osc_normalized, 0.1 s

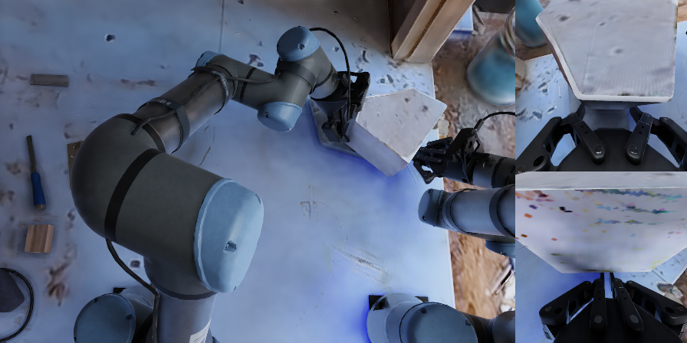R 412 -349 29, 43 61 -66, 81 -59 -1, 12. L 472 -195 63, -17 -52 -84, -95 32 0, 88. Camera 74 16 973, 29 2 -96, 3 -100 -1

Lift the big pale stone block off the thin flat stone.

[-0.012, -0.012, 0.005, -0.002, 0.002, -0.004, 0.73, -0.009, -0.010, 0.001, 0.000, 0.000, 0.000, -1.00]
